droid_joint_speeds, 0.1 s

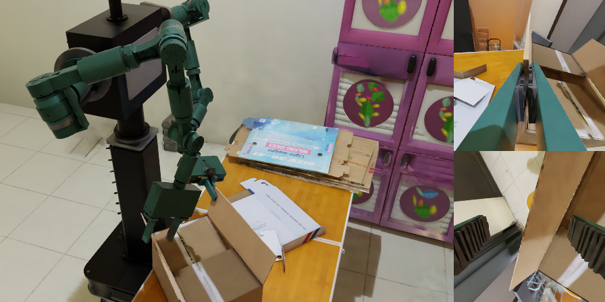R joints 17 99 -77 -103 -42 -40 101, 281 -430 272, -23 -45 -86, 43 74 -51, 80. L joints 62 105 -11 -56 55 42 -110, 348 -155 228, 68 -67 -28, -60 -74 30, 4. Camera 789 -1239 1211, -29 77 -56, 94 35 0

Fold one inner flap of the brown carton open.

[-0.04, 0.56, -0.02, 0.03, -0.51, -0.03, -0.12, 0.00, 0.00, 0.00, 0.00, 0.00, 0.00, 0.00, 0.00, 1.00]
